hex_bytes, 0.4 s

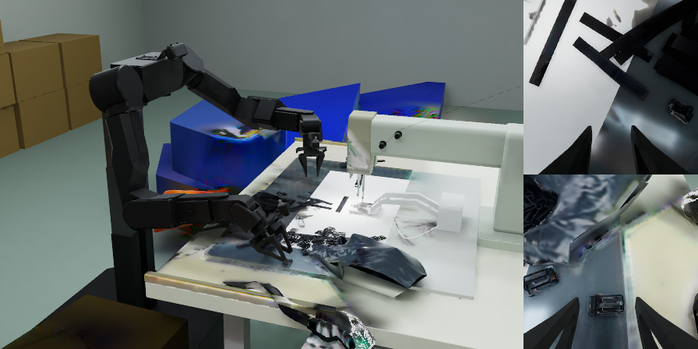R 63 755 1449, 68 66 -31, -35 -8 -94, 56. L 176 715 1971, 3 91 -42, -100 0 -8, 37. Camera 787, 0 34 94, 100 0 0

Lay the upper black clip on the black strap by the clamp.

7907F486980080080072C7FF7FB8018008008009E8
